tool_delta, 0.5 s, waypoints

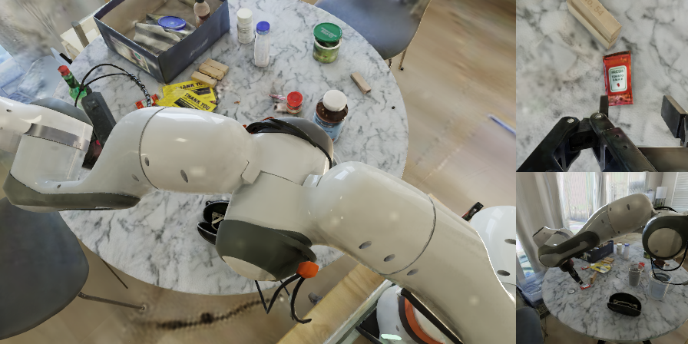R -308 772 402, 39 90 20, 52 -3 -85, 55. Camera 844, 0 89 45, 100 0 0

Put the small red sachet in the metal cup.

R482491570506505496499
